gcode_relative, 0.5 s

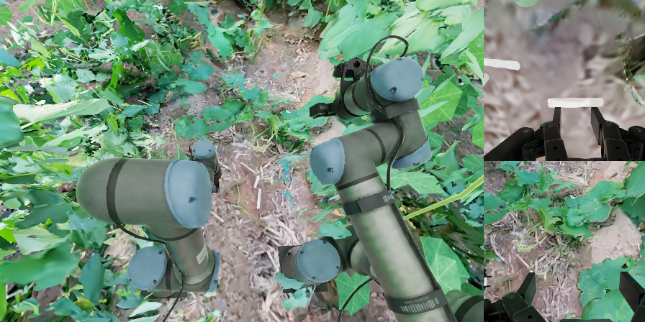R 378 -297 462, 47 2 -88, 2 -100 -1, 88. L 355 70 13, -1 -7 -100, 100 6 -2, 35. Camera -90 -13 1038, 48 -3 -87, -4 -100 1

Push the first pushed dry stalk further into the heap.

T2 G91 G1 X-1.9 Y12.1 Z0.6 A1.1 B0.2 C-4.1 S34.4
